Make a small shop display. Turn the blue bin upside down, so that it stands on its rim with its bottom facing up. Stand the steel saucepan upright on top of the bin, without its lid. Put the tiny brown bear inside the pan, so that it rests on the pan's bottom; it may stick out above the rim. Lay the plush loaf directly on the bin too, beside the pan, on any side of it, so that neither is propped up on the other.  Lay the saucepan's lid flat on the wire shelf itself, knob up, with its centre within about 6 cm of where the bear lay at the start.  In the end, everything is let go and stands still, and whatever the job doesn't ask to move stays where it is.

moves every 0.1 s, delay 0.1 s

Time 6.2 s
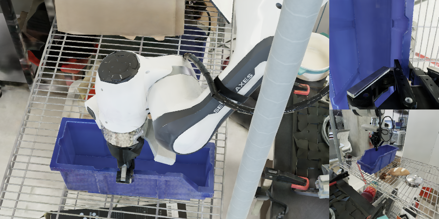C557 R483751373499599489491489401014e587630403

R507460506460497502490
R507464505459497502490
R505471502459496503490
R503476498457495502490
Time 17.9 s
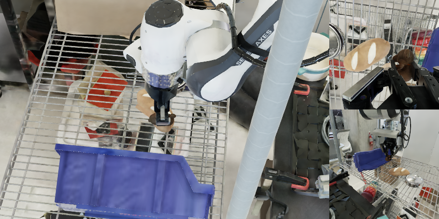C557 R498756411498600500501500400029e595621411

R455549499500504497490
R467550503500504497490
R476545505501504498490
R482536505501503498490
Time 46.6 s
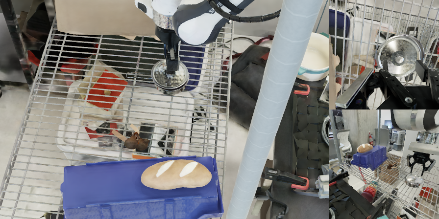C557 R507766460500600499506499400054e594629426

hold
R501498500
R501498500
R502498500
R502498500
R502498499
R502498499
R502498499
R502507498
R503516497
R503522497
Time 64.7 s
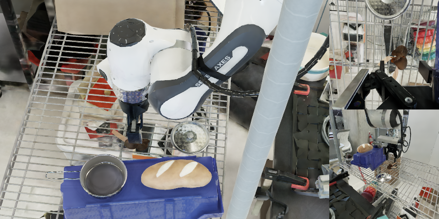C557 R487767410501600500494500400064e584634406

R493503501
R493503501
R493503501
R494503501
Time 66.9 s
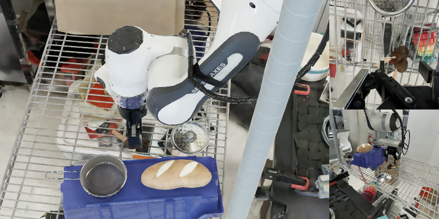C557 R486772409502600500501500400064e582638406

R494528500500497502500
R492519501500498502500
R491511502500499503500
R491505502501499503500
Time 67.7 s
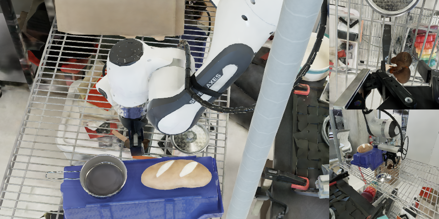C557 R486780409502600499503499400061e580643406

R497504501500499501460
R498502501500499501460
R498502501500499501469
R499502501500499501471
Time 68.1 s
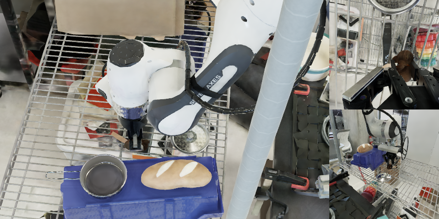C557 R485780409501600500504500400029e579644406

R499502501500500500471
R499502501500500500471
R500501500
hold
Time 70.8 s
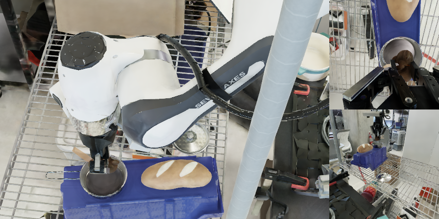C557 R471733370499600499498499400029e586631392

R498499498
R500494498
R502493498
R503494498
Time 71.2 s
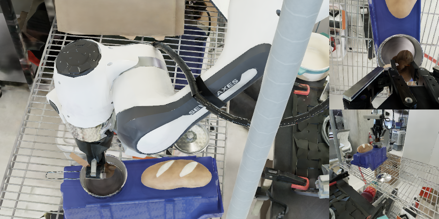C557 R470736369499600499497499400029e584634391

R503495498
R502497499
R502499499
hold
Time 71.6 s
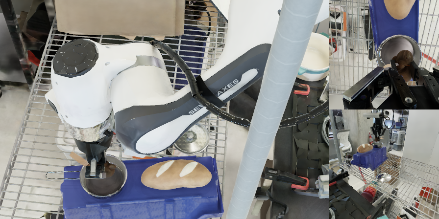C557 R470734369500600500497500400029e584634391

hold
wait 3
R501510498
R500521497
R500530497
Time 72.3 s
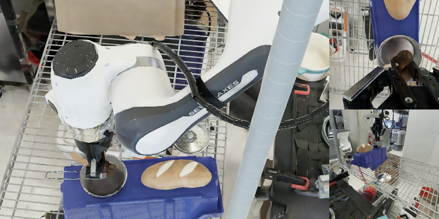C557 R471735369501600501497501400028e584635390

R499535497
R497532497
R496526498
R496516498
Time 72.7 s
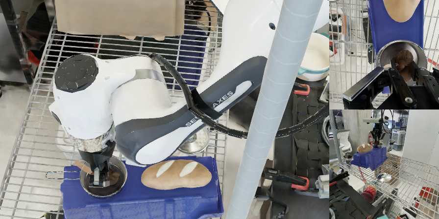C557 R472743368503600500497501400028e582638390

R496508499
R496503499
R496502499
R496502499499500503517
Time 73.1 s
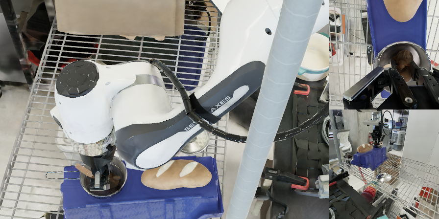C557 R472746368503600500497500400028e581639390

R496503499499500503517
R498504499500500502517
R500504499500500501510
R501502500
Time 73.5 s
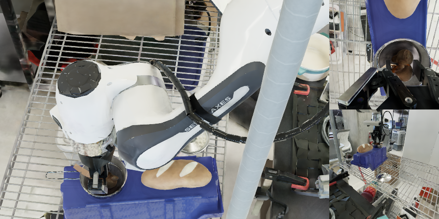C557 R470746368501600500497500400045e581639390

hold
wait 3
R501489500
R501479500
R503463503
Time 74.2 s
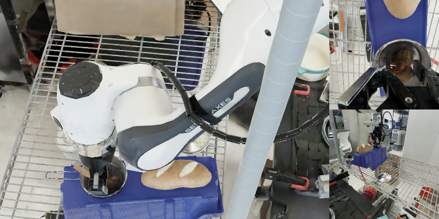C557 R470746368500600500497500400046e582638390

R506449505
R519438517
R530432528
R542435541500500497529
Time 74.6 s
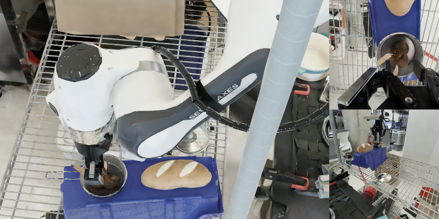C557 R469736369498600500497500400046e584635390

R552439549499499497529
R556452550499498496540
R558463548499497496531
R551480537499497497521
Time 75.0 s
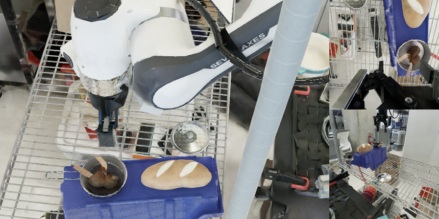C557 R477718381497600501494501400067e594621395

R543493526499497497512
R530500513498497498500
R518501504498497499500
R510500499498497500500
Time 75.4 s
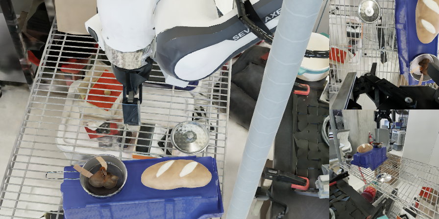C557 R489714392500600501494501400089e603612398

R505498498499497500500
R504496498499497501500
R503495499499497501500
R503495499
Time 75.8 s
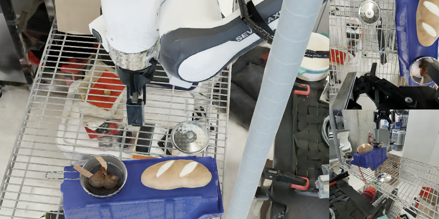C557 R490715392500600501495501400089e604611398

R502496499
R501498499
hold
hold
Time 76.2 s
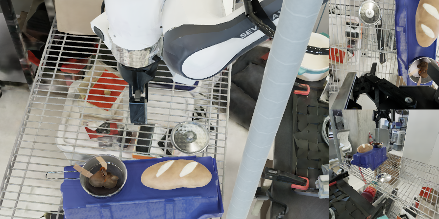C557 R491714392500600500497500400089e605610398

hold
hold
hold
hold
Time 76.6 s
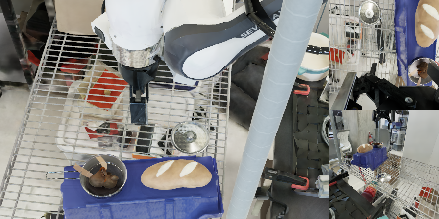C557 R491714392500600500497500400089e606610399

hold
hold
hold
hold
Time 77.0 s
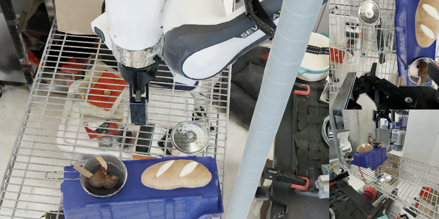C557 R491714392500600500497500400089e606610399

hold
hold
hold
hold
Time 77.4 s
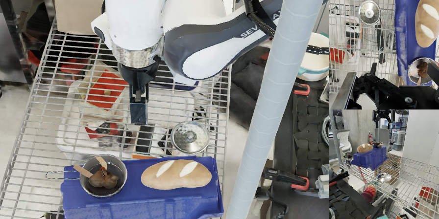C557 R491714392500600500497500400089e606610399

hold
hold
hold
hold
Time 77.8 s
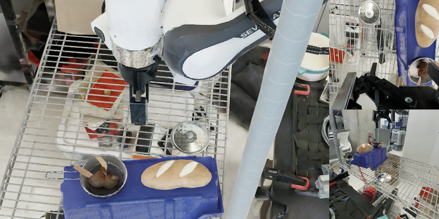C557 R491714392500600500497500400089e606610399

done
